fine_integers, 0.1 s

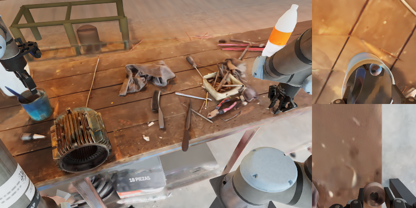R 272 -691 36, -1 0 -100, -100 0 1, 34. L 605 305 146, -1 0 -100, -87 -50 1, 61. Camera -127 -3 715, 64 -21 -74, -30 -95 0
27189,-69062,3618,22140,-22235,-89,3364,60525,30535,14591,27136,-15705,-35,6064

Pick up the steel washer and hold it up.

27285,-69161,5919,22146,-22242,-15,49,60521,30536,14591,27135,-15705,-35,6045
